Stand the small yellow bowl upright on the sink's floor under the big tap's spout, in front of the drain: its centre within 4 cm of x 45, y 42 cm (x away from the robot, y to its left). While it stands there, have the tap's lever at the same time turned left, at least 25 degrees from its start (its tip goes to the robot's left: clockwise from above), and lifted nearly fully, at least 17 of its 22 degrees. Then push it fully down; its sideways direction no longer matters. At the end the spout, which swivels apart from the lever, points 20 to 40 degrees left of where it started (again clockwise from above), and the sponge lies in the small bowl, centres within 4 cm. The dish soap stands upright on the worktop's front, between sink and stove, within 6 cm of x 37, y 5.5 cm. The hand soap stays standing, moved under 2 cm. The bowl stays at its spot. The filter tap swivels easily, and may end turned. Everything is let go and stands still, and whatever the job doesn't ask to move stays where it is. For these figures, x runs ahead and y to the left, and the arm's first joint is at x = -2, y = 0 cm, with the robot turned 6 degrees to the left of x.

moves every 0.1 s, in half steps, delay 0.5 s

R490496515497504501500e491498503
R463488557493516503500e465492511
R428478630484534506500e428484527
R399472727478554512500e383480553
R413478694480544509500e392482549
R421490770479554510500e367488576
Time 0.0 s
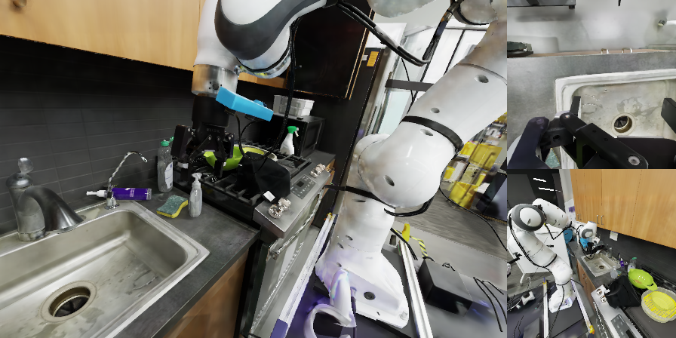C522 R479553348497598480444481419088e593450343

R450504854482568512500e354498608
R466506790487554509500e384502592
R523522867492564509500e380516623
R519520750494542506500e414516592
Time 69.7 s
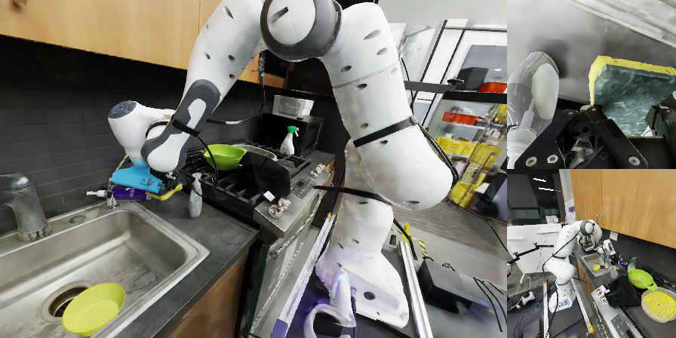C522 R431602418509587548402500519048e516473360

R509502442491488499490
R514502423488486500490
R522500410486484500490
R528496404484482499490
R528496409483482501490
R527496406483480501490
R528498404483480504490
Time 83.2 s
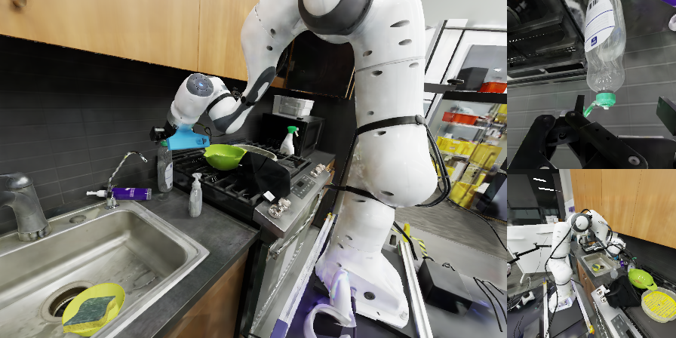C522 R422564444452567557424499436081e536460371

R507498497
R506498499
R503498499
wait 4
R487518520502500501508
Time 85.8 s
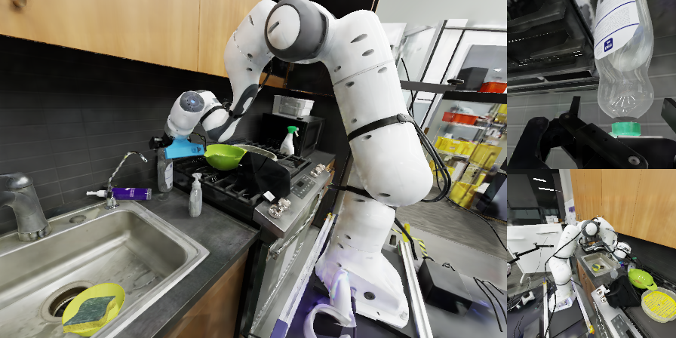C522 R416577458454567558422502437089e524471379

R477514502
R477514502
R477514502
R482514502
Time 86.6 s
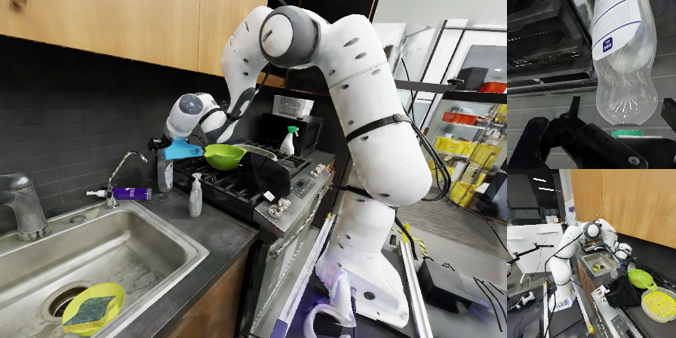C522 R413579459453567557423500436089e522474380

R503494499
R503496499
R506496499
R506496499
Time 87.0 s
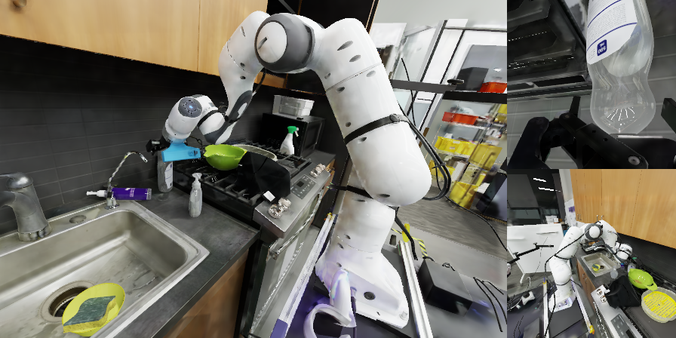C522 R411581460452567557423499436089e520476381

R506496499
R504498498
R504498498
R504498498
R504498498
R504498498
R504498498
R504498498
R504498498
R504498498
R504498498
R502500497
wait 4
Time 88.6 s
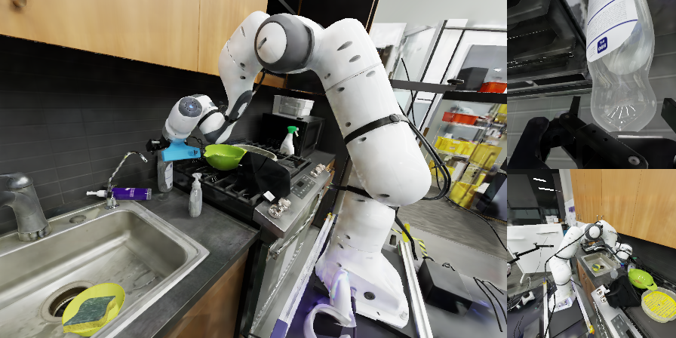C522 R411580460451567557423499436089e520476381

hold
hold
R501500503501500498460
R499500502501500498460
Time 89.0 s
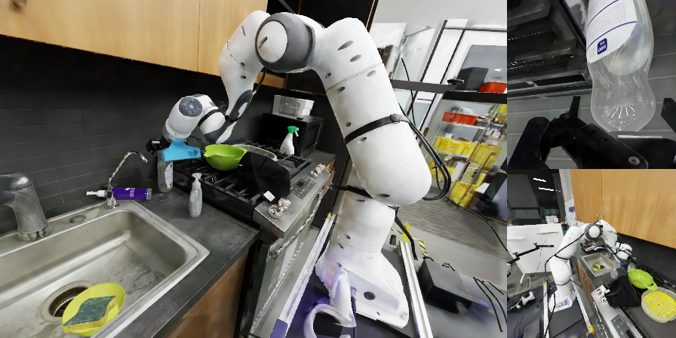C522 R411580459451567556424499436089e520476381

R499500502500502500460
R499500502500502500460
R499500502500502500460
R500500500500502500460
R500500500500502500460
R500500500500502500460
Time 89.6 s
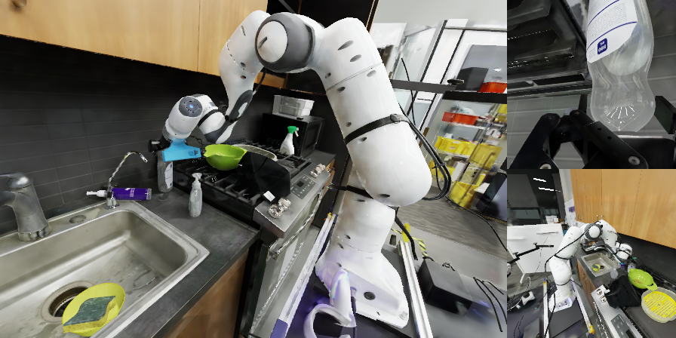C522 R411580460451567556424500435065e520476381

hold
hold
hold
hold
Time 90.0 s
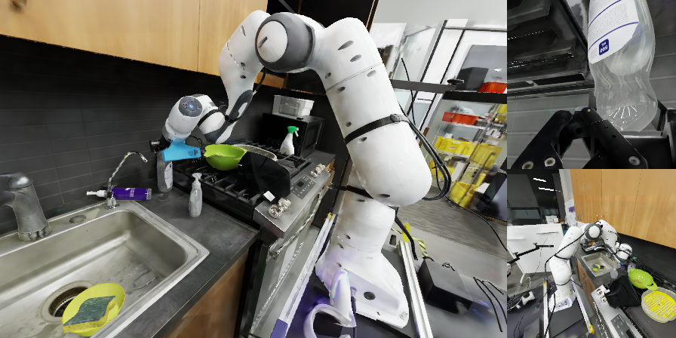C522 R411580460451567556424499435058e520476381

hold
hold
hold
hold
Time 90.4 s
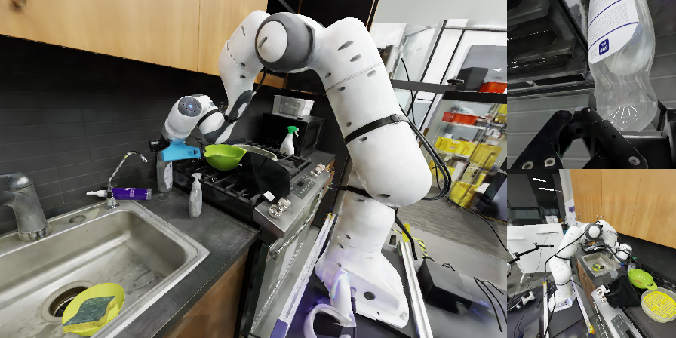C522 R411580460452567557423499436058e520476381

R498484489
R493468474
R509450453500506500490
R524434437502512501490
R546426425500518500490
R559422419500522500490
R552442441500516500490
R538464463500508500490
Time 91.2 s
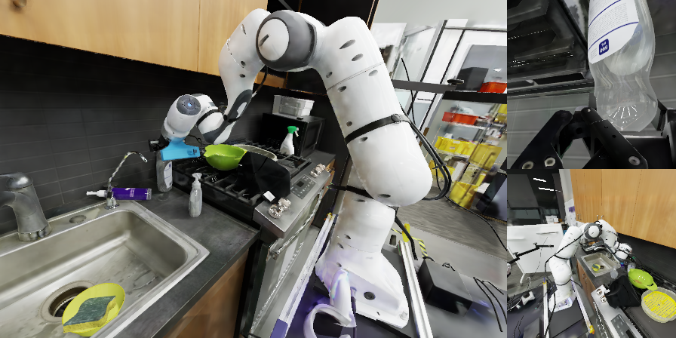C522 R411578458453567557423499437057e522473379

R524482485
R511494498
R501496503
R495494504
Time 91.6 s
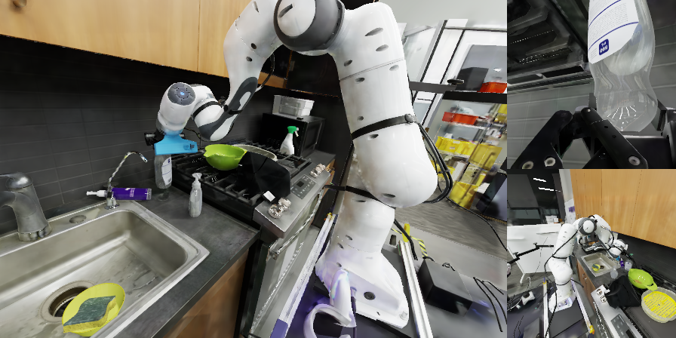C522 R416568447458566562417500444057e528466373

R494492506
R494492506
R494494506
R493496503
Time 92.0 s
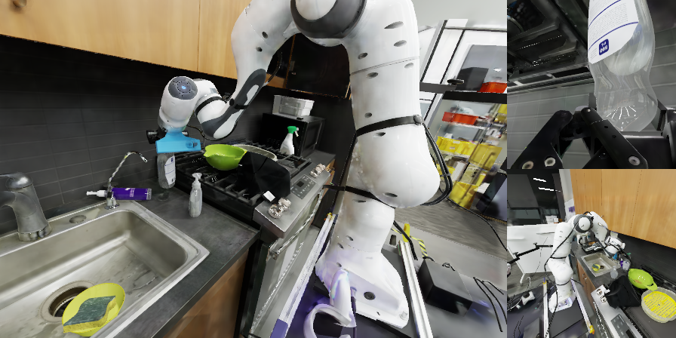C522 R419567445460567563416501445057e532462370

R493498500
R493500500
R494502498
R496502500
R496504500
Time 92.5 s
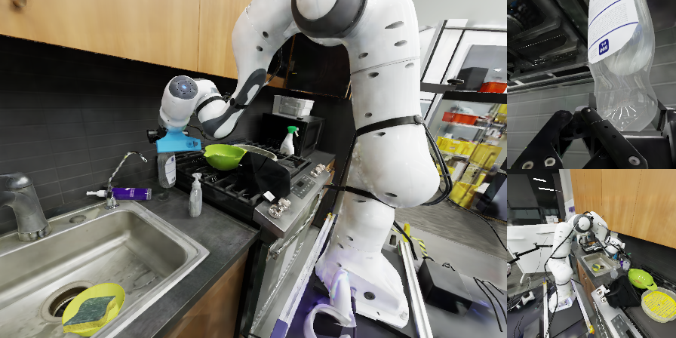C522 R420566446460566563416500446057e532462370

R497504501
R497504501
R497504501
R497504501
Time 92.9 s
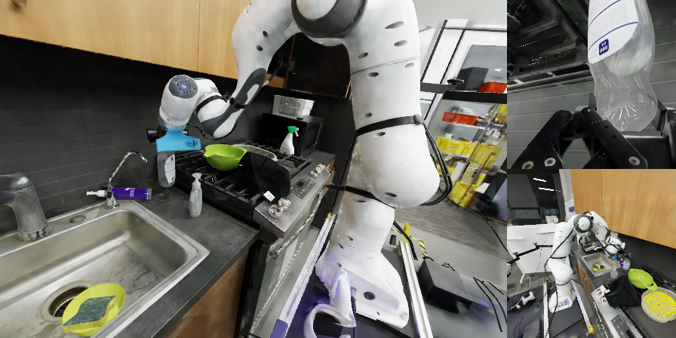C522 R419566446459566563416500446057e532462370

R497504501
R497504501
R497504501
hold
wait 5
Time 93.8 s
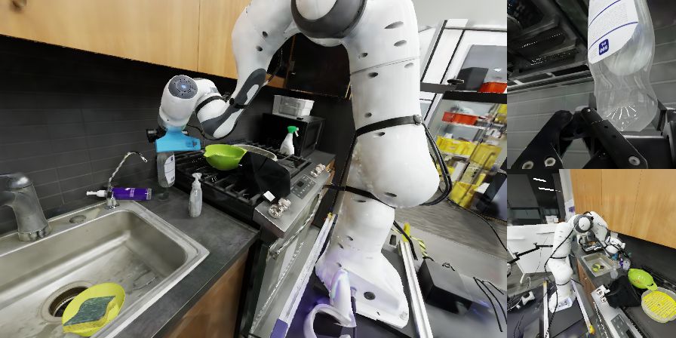C522 R419566446459566563416500446057e532462370

R515488474500502500490
R530478450500506500490
R541472433500510500490
R559462419501514498490
R572454411501516498490
R578454412499516497490
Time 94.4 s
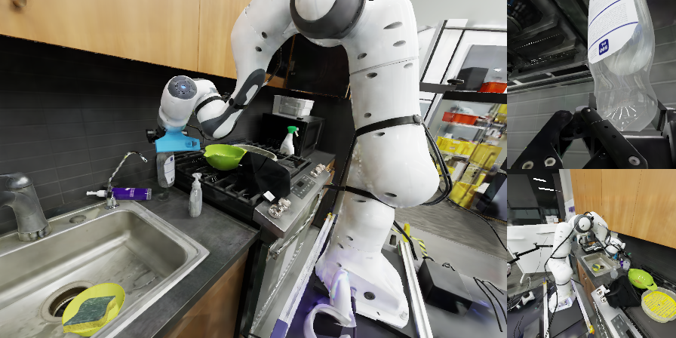C522 R418566445459566563416500446057e532462370

R584456411500518496490
R588460412500518496490
R586466415500518496490
R584470411500520496490
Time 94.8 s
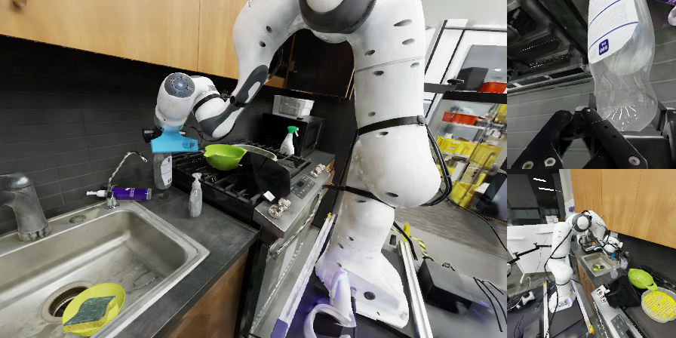C522 R419564438460566563415498447057e535459368

R585474409500522496490
R581478412499522494490
R580482409499522494490
R578484408499524494490
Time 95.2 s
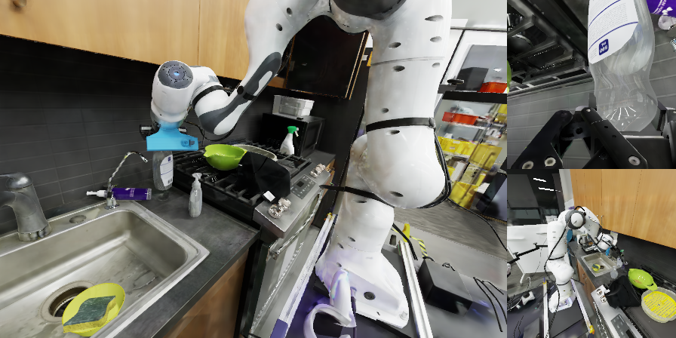C522 R426558424463566566412498453057e544454362

R577486414500524496490
R578490412500524496490
R582492413500526496490
R584494418499526494490
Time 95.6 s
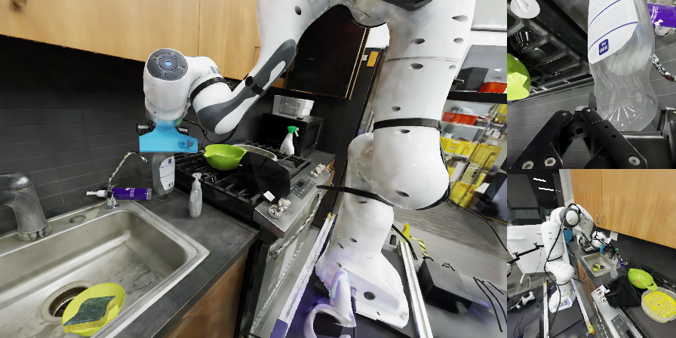C522 R431555413468566568409498460057e551451358

R598506440499528494490
R613516458499532494490
R618522476499530494490
R622528495500528496490
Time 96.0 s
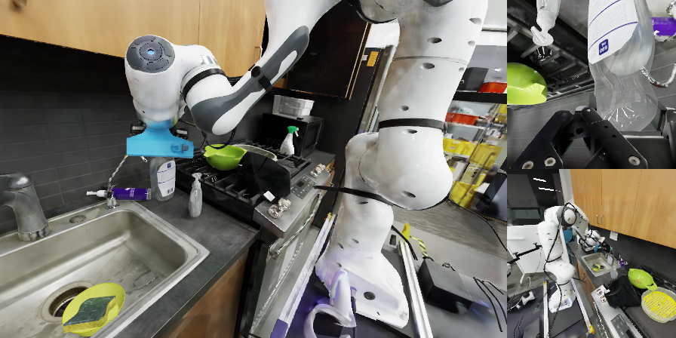C522 R437553400475566571405497469057e555450354

R625532509500528496490
R622532517499526494490
R625534521499526494490
R625534524499526494490
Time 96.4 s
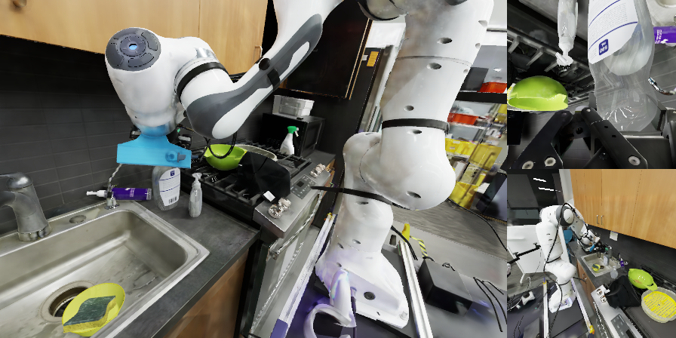C522 R447555390485566573402497483057e558449352

R624532525499526494490
R623536527499526494490
R620536528499526494490
R615536524499524494490
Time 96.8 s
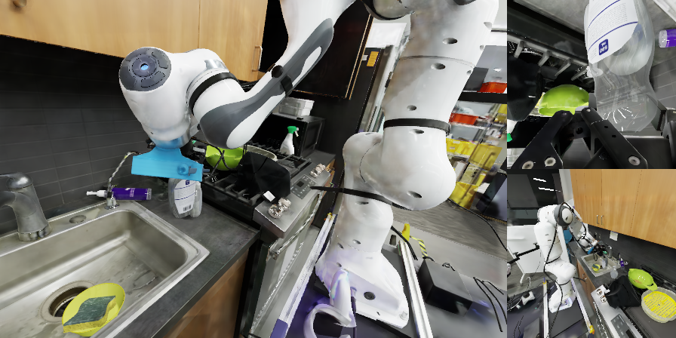C522 R457560392492566575400497493057e560448352

R593524517499518494490
R575526513499514494490
R562528511498510496490
R553530510498508496490
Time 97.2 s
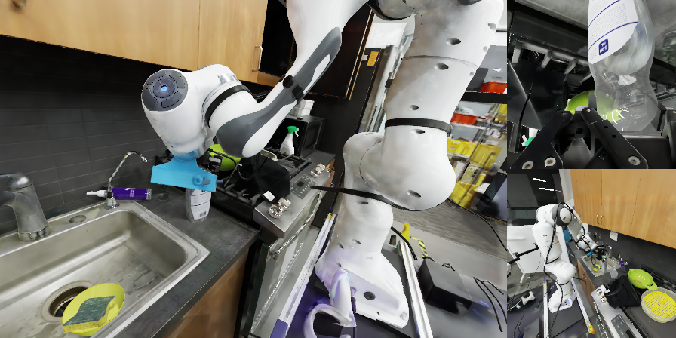C522 R471567396502566575400497505057e563448353

R547532509498506496490
R540532509
R534530510
R531530511
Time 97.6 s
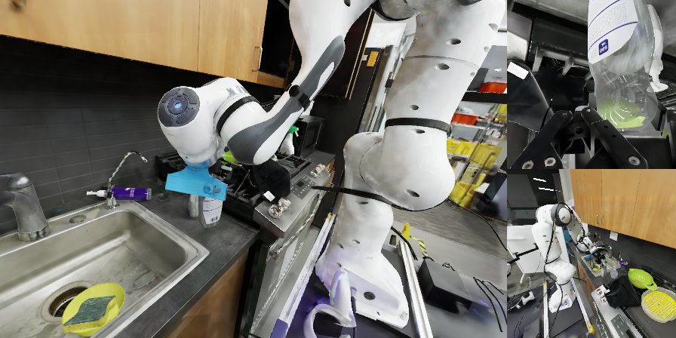C522 R479572398507566575401498511057e563448353

R530528510
R530528510
R530524510
R528520508
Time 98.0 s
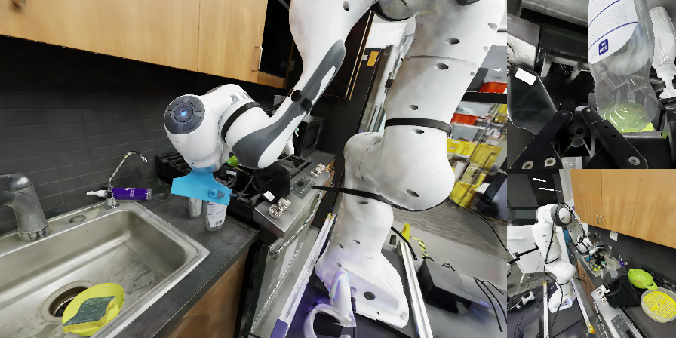C522 R482575399508567574401498513057e563448353

R526514507
R525510506
R523508505
R523508505
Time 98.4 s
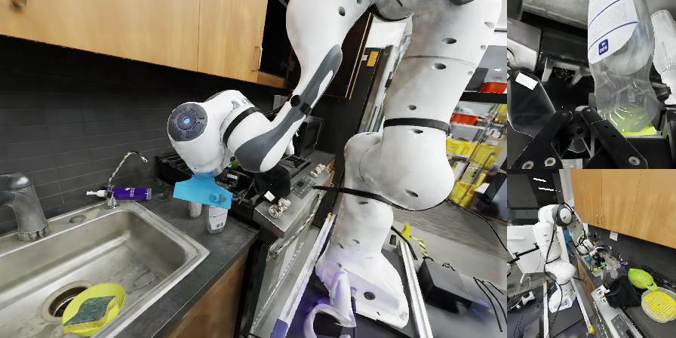C522 R483578400509567574401498514057e561448353

R523508505
R520506506
R515504503
R507500500
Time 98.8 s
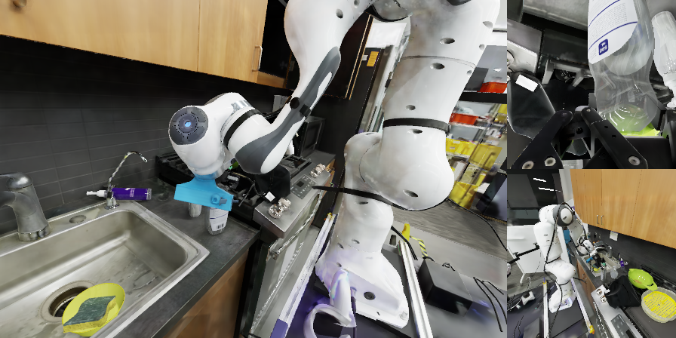C522 R483579400509567574401498514057e560448354

R501496498
R499494497
R499494497
R499494497
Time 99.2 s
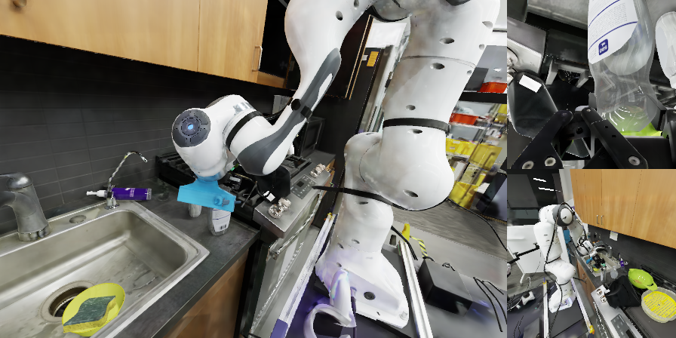C522 R485580401510567574401499514057e561448354

R499496497
hold
hold
hold
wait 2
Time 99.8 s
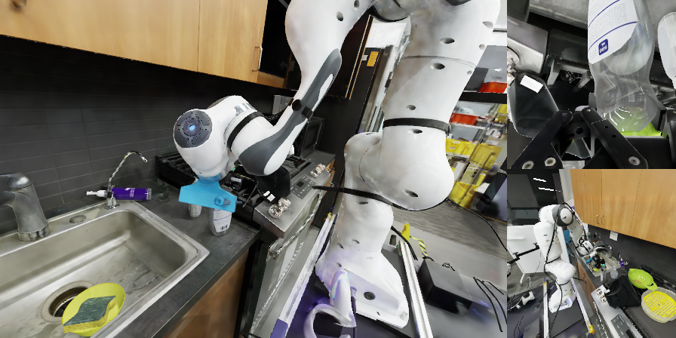C522 R486580401510567574401499514057e561448354

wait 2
R502498501501500498532
R502498501501500498532
R502498501501500498532
R502496501501500498523
R498478482501502498513
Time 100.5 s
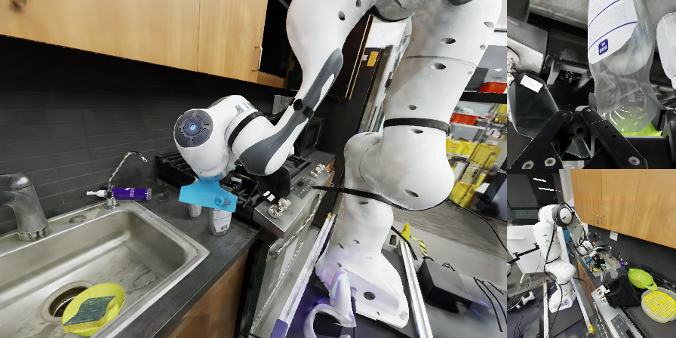C522 R486580400510567574401499514057e561448354

R494460461
R493444441
R491434430
R490432427
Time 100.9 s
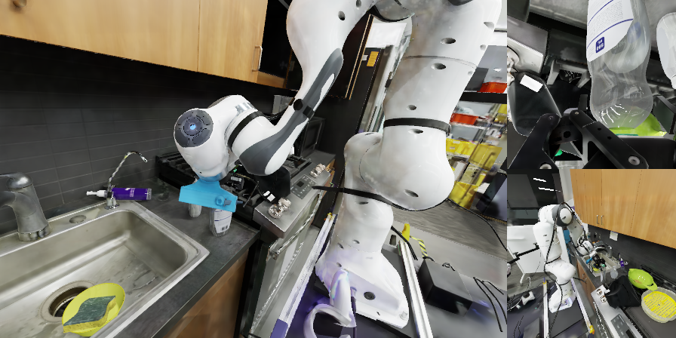C522 R486580400510567574401499514080e562448354

R492432428
R495452449
R498472470
R501490487
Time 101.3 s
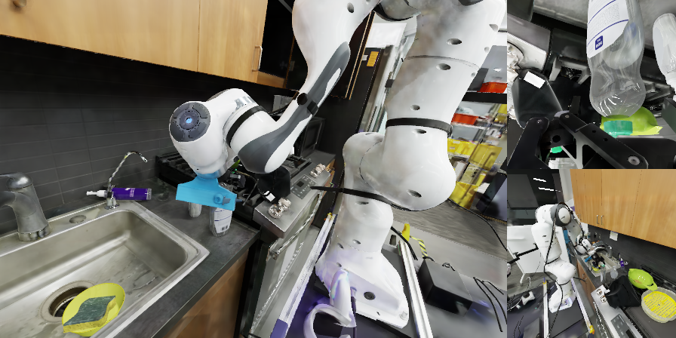C522 R485575395509566574401499513089e565448353

R503498495
R500500496
R498500496
R497502498
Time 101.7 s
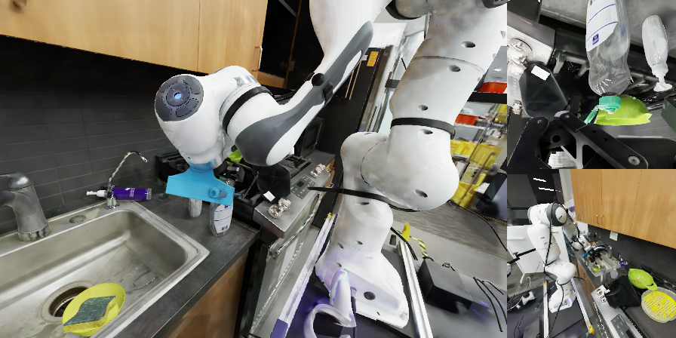C522 R483566386508566574401498512089e571447352

R496504500
R496506502
R498506503
R498504503
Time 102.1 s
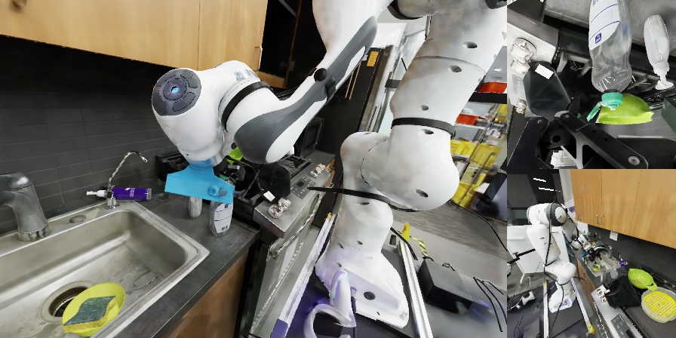C522 R484565385510566574401499514089e571447351

hold
hold
hold
hold
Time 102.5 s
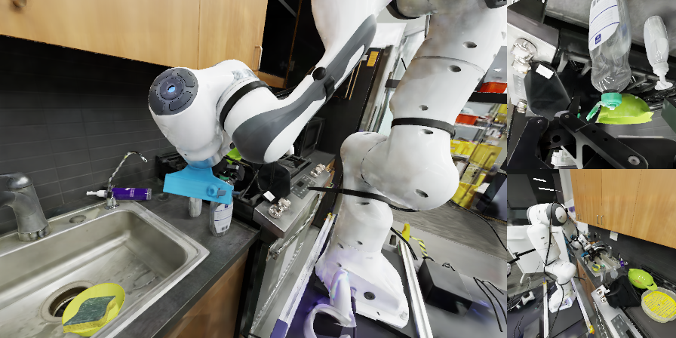C522 R484565385511566574401500514089e571447351

hold
hold
hold
hold
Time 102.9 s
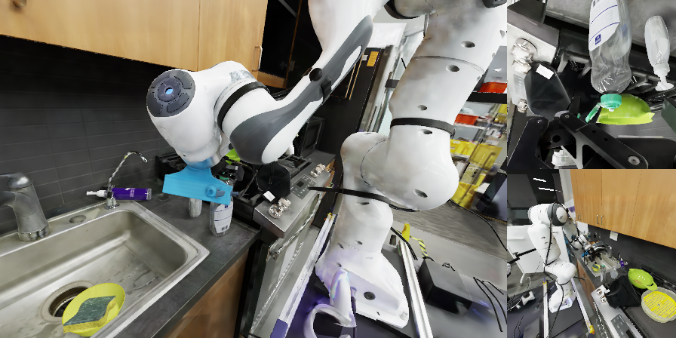C522 R484566385511566574401500515089e570447351

hold
hold
hold
hold
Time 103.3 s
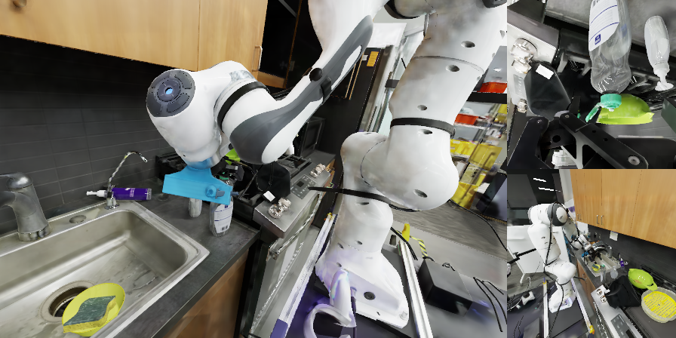C522 R483565385511566574401500515089e570447351

hold
hold
hold
hold
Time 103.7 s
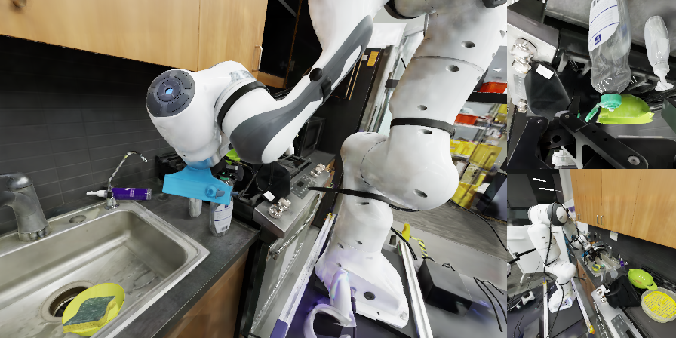C522 R483565385511566574401500515089e570447351

done
